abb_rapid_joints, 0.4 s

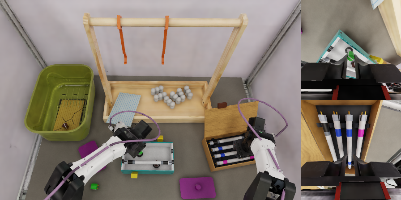R joints -19 95 65 -49 11 59, 301 -414 71, 11 -24 -96, -98 -18 -6, 25. L joints -42 106 83 -54 -14 -86, 300 49 91, 30 4 -95, 69 -70 19, 24. Camera 4 -2 1050, 50 0 -86, 1 -100 1
T_ROB_R: MoveAbsJ [-19.4,94.8,65.4,-48.6,10.9,59.4], vmax, fine, tool0;
T_ROB_R: g_MoveTo 25.0;
T_ROB_L: MoveAbsJ [-41.5,106.5,82.7,-54.1,-13.6,-86.4], vmax, fine, tool0;
T_ROB_L: g_MoveTo 23.5;

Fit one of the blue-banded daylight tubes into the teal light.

T_ROB_R: MoveAbsJ [-19.4,94.7,65.4,-48.6,10.9,59.4], vmax, fine, tool0;
T_ROB_R: g_MoveTo 24.9;
T_ROB_L: MoveAbsJ [-41.5,107.1,82.8,-54.1,-12.6,-86.7], vmax, fine, tool0;
T_ROB_L: g_MoveTo 0.3;
